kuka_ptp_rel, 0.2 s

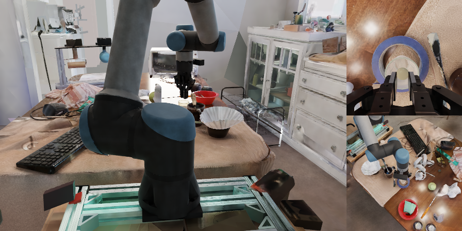R joints -204 -61 92 -122 -90 36, 642 -135 100, 0 0 -100, -87 -50 0, 15. Camera -559 56 440, 93 -11 -34, -12 -99 0

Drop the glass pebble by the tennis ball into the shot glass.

PTP_REL {A1 0.01, A2 0.87, A3 0.63, A4 -1.50, A5 0.00, A6 0.01}
GRIP(0.0)
